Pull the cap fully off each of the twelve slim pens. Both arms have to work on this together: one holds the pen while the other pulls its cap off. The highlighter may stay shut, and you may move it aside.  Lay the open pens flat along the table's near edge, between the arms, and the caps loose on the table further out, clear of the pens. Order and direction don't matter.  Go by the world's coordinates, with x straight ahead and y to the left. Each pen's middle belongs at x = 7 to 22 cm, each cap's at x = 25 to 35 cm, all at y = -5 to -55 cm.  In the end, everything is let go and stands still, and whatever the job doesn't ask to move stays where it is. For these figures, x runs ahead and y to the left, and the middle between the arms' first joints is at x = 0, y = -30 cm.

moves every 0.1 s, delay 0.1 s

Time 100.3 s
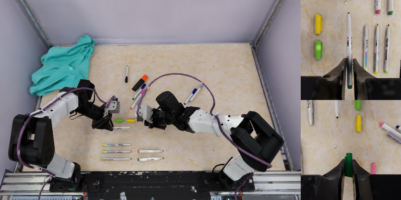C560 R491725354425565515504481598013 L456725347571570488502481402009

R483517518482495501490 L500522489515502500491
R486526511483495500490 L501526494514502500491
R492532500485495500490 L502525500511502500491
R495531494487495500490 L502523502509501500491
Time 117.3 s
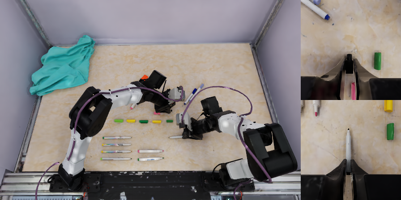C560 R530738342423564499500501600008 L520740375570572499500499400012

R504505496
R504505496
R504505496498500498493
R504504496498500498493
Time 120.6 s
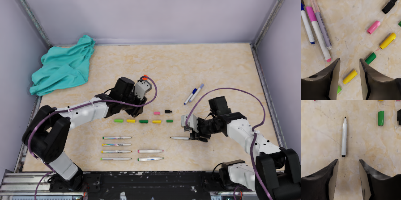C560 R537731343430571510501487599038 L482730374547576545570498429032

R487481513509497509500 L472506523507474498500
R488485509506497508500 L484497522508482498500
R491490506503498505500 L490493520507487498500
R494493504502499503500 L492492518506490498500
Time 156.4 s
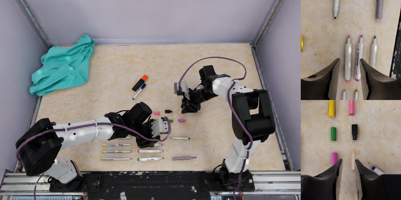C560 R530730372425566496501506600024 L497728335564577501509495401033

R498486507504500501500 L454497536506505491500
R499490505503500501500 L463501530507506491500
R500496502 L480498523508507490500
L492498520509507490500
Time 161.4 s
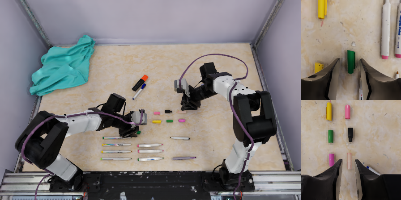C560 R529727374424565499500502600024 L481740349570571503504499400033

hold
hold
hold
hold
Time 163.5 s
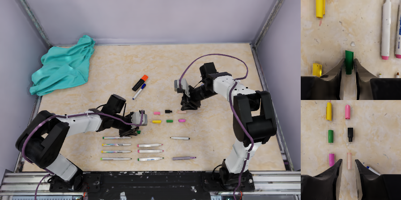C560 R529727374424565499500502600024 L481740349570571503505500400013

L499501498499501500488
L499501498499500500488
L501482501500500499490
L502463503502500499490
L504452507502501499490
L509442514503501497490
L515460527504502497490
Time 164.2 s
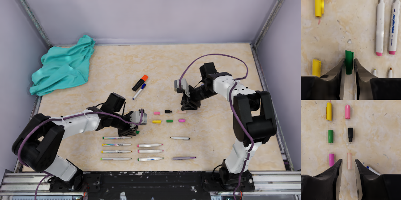C560 R529727374424565499500502600024 L481735348569572502505498400013

L516484531501503498490
L517502535499504500490
L520510538499505500490
L518508535501504497490
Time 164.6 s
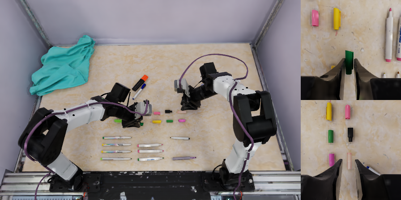C560 R529727374424565499500502600024 L485733356567574500503497400013

L515505531503503495490
L511503521504503494490
L510501518505502493490
L511496518506502492490
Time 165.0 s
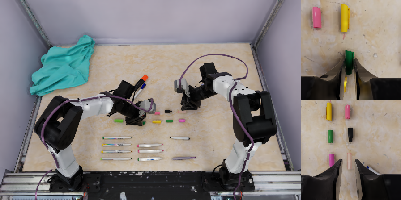C560 R529727374424565499500502600024 L487740360565576496501494400013

L510497516506501493490
L507497513505501494490
L505497511504501495490
L504497509503501496490
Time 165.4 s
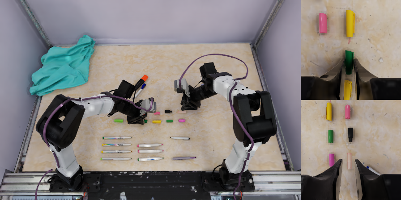C560 R529727374424565499500502600024 L489740362568574498500497400013

L503497507502501497490
L502497507502501497490
L502497507502501497490
L502497507502501497490
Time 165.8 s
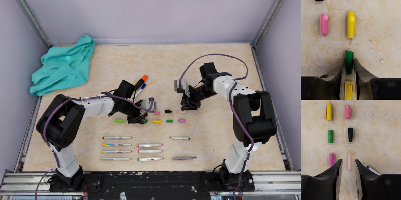C560 R529727374424565499500502600024 L489740363568573498500497400013

L502497506
L502497505
L502497504
L501497503
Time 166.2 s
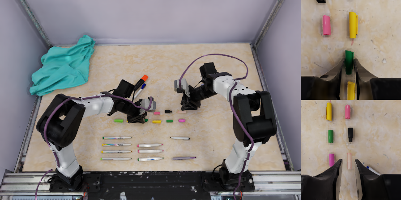C560 R529727374424565499500502600024 L490740363570572498499498400013

L501497502
L501497502
L501497502500499500514
L501497502500499500512
L501497502500499500511
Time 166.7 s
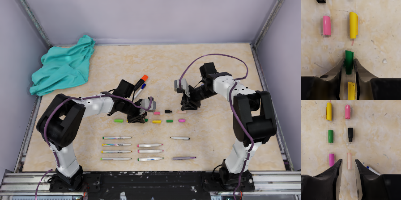C560 R529727374424565499500502600024 L490740364570572498499499400018

L500498501
hold
hold
R501486496501500500515 L502482504502500499500
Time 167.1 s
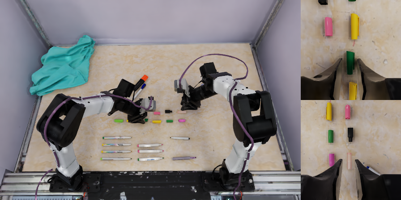C560 R529727374424565499500502600024 L490740364570571498499499400024

R501472493502500500515 L505465509505500497500
R503473483504500500511 L504453511504497497500
R504474476508500500500 L500446510504494498500
R506483464511500500500 L493454512501487499500
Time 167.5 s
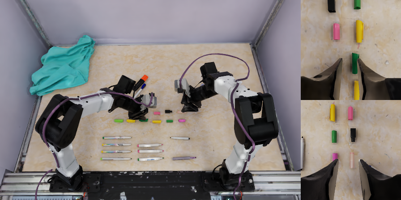C560 R530723371424565499500502600038 L492733367571570501499502400024

R507493456513501499500 L487467515499480500500
R507498457515501499500 L480484524497470501506
R507499463517501499500 L476493531496463502506
R506500476517502499500 L475494539498457501500
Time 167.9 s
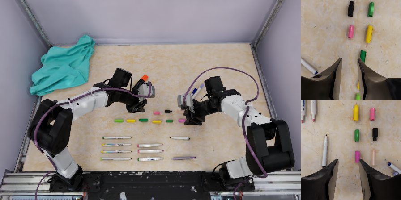C560 R531722354423564503499494600038 L489724373570570513516502401027

R506504484515502498500 L474494542499454500500
R505509493511503498500 L474499544500453499500
R505512499509503498500 L474505544501453499500
R504508505506503498500 L476513539501457499500
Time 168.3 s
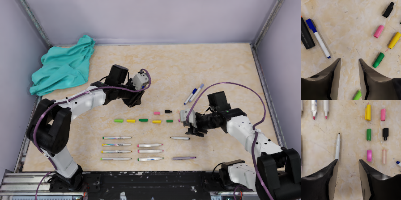C560 R532724345423563510499483599038 L482724384559572537553500415029

R503503509506502498500 L479522534500462500500
R502497511506502498500 L483527525500471500500
R502497510505502498500 L486526519500478500500
R502497508504502498500 L490516512502485500500
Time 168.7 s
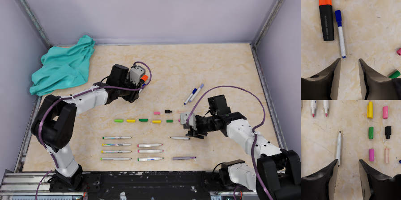C560 R532726345423563511499482598038 L478729393544573552577499436029

R503497508504502498500 L493509508502490499500
R502497507504502499500 L494505504502494500500
R502497506503501499500 L495504502502496500500
R501497504 L495505501502497500500
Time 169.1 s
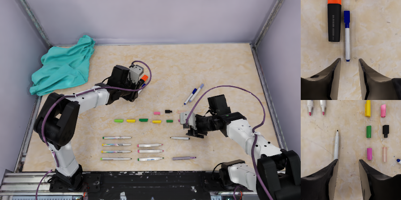C560 R533726346424564514500479598038 L477731395540573556582499443029

R500499502 L495505501501497500500
L496504500
L498502501
hold
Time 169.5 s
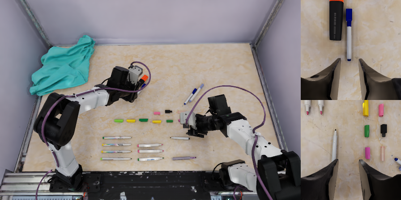C560 R533726346425564515501478598038 L476732395539572557583499444029

hold
hold
hold
hold
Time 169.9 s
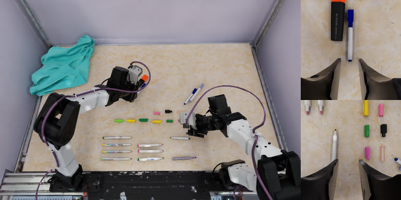C560 R533726346425564515501478598038 L476732395538572558584500445029

L503503503
L506505508500501500500
L507509509
L508508511
L508504512503502499500
L508502513504502498500
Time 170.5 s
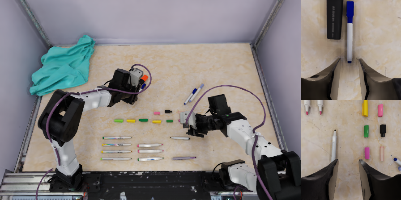C560 R533726347424564515501478598038 L475739395537575555584499445029

L508502512504501498500
L507503510504501499500
L505501508503501499500
L504503505
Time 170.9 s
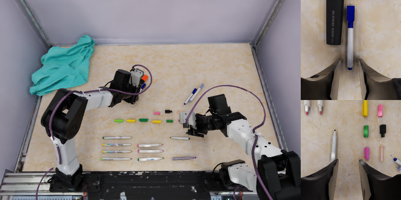C560 R533726347424564515501478598038 L477740397538573557584500445029

L503503502
L502503501
L501503500
L501503500
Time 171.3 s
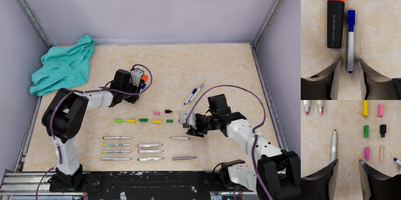C560 R533726347424564515501478598038 L477740398538572558584500445029

L501503500
L501503500
L501503499
L501503499
L500503499
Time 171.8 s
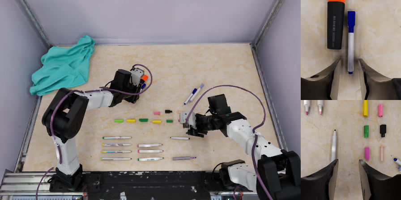C560 R533726347424564515501478598038 L477740399539571559584500445029

L500503498
L500503497
L500503497
L500503497499501501470
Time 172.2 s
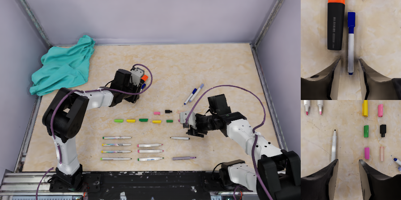C560 R533726347424564515501478598038 L477740399539571559584500445029

L500503497499501501470
L499503497499501501480
L498503497499500501492
L498503496499500501492
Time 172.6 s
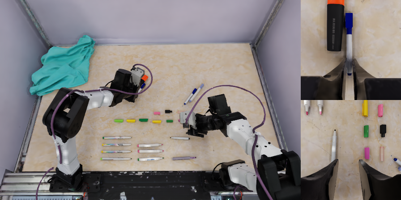C560 R533726347424564515501478598038 L478740399539571559583500445008

L498503497499500501492
L499484498
L500465500501500500492
L503451496500503500492
L505438492501505498492
L514429483502512496492
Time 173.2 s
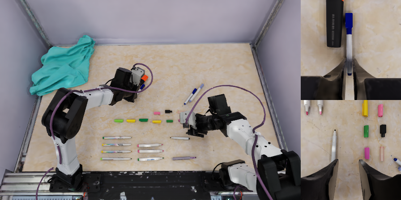C560 R533726347424564515501478598038 L477739398538574556583500444008

L524424476502518493492
L537437457500529491492
L546453441497537490492
L549468428494543489492
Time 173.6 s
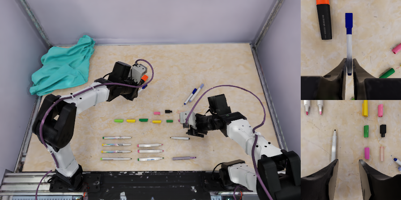C560 R533726347424564515501478598038 L481725389546577545573497432008

L549476423492545489492
L547481422492545488492
L545483421492545488492
L540488430494540487492
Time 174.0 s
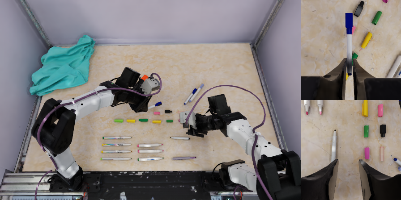C560 R533726347424564515501478598038 L492724371560578519545486412008

L535495439494535488492
R496500500 L526501457496526489492
R492500500 L519508468496519491492
R482500500 L512504480497512493492
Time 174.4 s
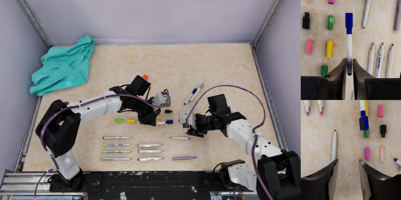C560 R532726346424564514500479598038 L502726352567574489510477403008

R476500502 L510496489499508493492
R471501504 L511489495501505492492
R471503507501505498500 L511487496501504492492
R477503510502506498500 L510487496501503492492
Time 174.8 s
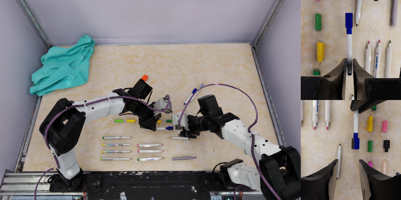C560 R523725344423563509495480598038 L502729349566574484505474403008

R483502512503507498500 L510487496501503493492
R492500514503507499500 L509488497501503493492
R498499513504507499500 L507489498501502495492
R502499512504506499500 L505490500501501496492
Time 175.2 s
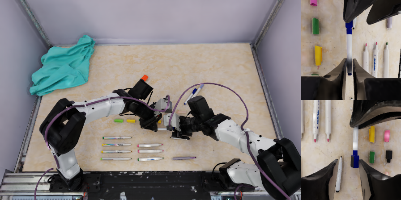C560 R517726344423563509496481598038 L504728348568571482502474404008

R503499510504504498500 L502492501
R503499508503503498500 L501493501
R503500508503503498500 L500495502
R502499507503503499500 L500498501
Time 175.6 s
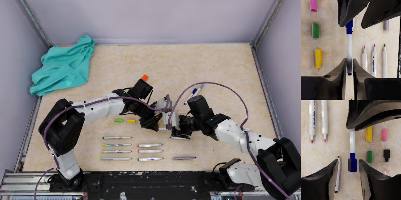C560 R517726345423563512499480598038 L505726348570569481500474403008

R501499505503502499500
R501499503
hold
hold
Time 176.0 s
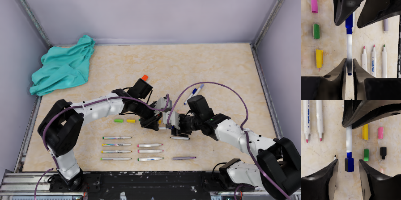C560 R518726347425564515501478598038 L505726348570569482500475403008

hold
hold
hold
hold
hold
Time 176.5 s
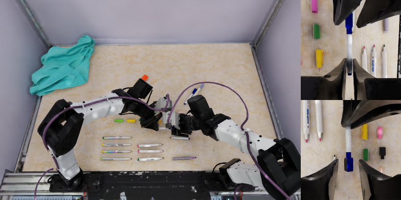C560 R518726347425564515501477597038 L505726348570569482500475403008

hold
R500501499
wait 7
R498501499499500500490
R497500500499500500490
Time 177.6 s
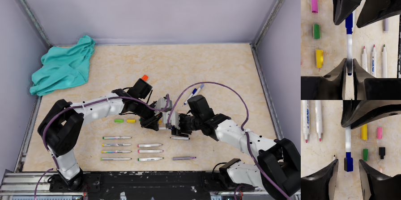C560 R518725347425564516501477597037 L505726348570569482500475403008

R497500500499500500464
R498500501499500500471
R498500502499500500482
R499500501499500500486
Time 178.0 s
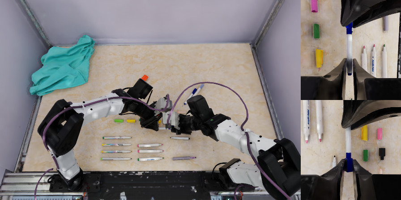C560 R517725347424564515500477597015 L505726348570569482500475403008

R499500501499500500486
R499500501499500500486
R506500501 L492501501
R514499500 L485501501
R522498500 L477501500
R528499498 L470501498
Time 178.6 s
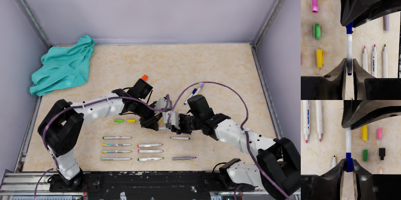C560 R518725347424563514500478597015 L505726348570569482499476403008

R534500497 L459502497
R540504496499502496490 L450505496497498505492
R537510499496504492490 L451510492496497508492
R522510501495501493490 L468504490498499506492
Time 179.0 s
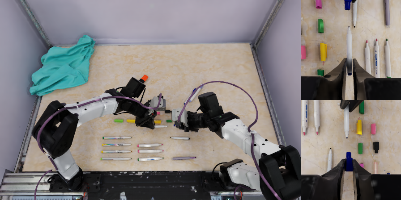C560 R525723349422560517502476597014 L498726349572567483499477403008

R503506511494497496490 L488496488503501502492
R495503526494498498490 L494494487506502500492
R482501538492498499490 L495496485508501500492
R473499543491499500490 L497497487510501499492
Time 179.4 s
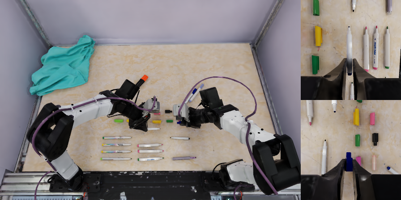C560 R526725355425564513501482598014 L493727347569570484501477403008

R454495542490499501490 L499496492512500499492
R440494536488500501490 L500495495512500498492
R427493525488501501490 L501495497512499498492
R424494520488503500490 L501495498512498498492
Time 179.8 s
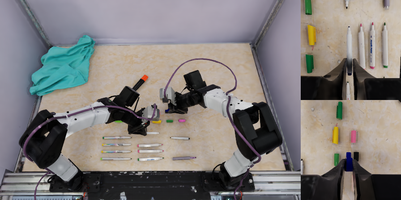C560 R512724369424565505497490599014 L492728343569572489498486401008

R435505513489505499490 L500501500511498498492
R446516510491506498490 L501506501510498498492
R465525507493507498490 L500511503508498498492
R478527506495506498490 L501513504506498498492
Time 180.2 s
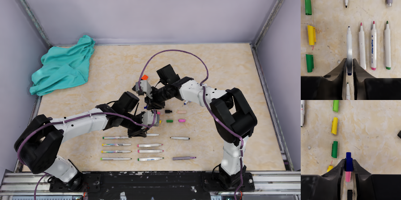C560 R489726372423564497496500600014 L492730341568573495498495400008

R489522507498505499490 L502514504504498498492
R494518509501504500490 L503517504503499498492
R497515508502504500490 L502520502
R499516506502503500490 L501521500
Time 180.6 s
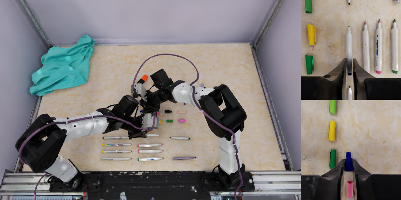C560 R485734373424565496498504600014 L492734342569572498499498400008

R501517503501503499490 L501516500
R503519500 L502512501
R504516498500502497490 L502507501
R505513498500502497490 L501505500
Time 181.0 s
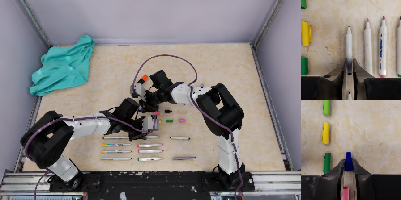C560 R484736374423564498499502600014 L492739342569572498499499400008

R505509497500502497490 L500503499
R505509497 L499503498
R505509496499501498490 L498504498
R505509496499501498490 L498504498
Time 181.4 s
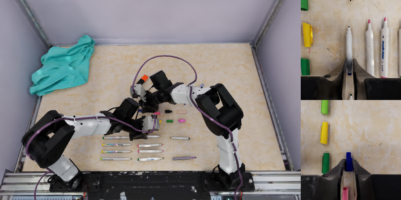C560 R484737375423564499500501600014 L493739343570572499499500400008

R505508496 L498503498
R503505498 L499502499
hold
hold
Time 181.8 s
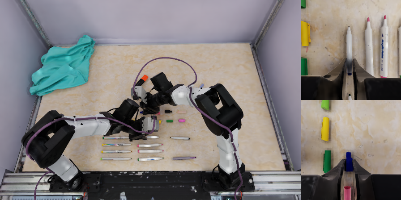C560 R485739373424565499500502600014 L492740342570572499499499400008

hold
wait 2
R500500500499500500514 L500500500500500500516
R500500500499500500511 L500500500500500500516
R500500500499500500510 L500500500500500500514
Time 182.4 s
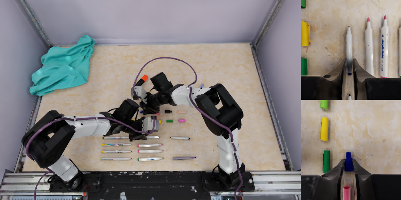C560 R485739374424565499501502600020 L492740342570572499499499400015

hold
hold
hold
hold
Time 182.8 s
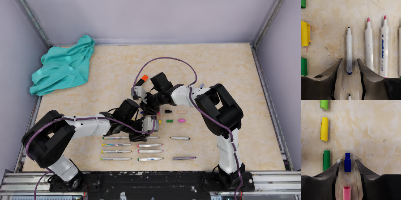C560 R485739374424565499501502600025 L492740342570572499499499400023

R497481503502500501500 L504481504502500498500
R494463507504500503500 L509463508505500495500
R497448508504503503500 L508455510507500495500
R499435510505505503500 L508449512510500494500
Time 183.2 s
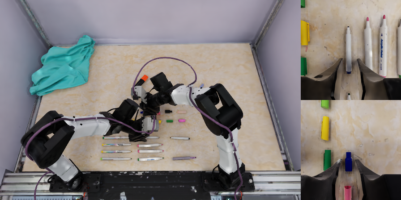C560 R486739373425566498501503600025 L492739342569572499499499400023

R508438511504513503500 L504461513515500494515
R516449512503520502500 L499478511519501495515
R529469515501532501508 L496489509517501496511
R540486516499540499508 L497492508516502497500
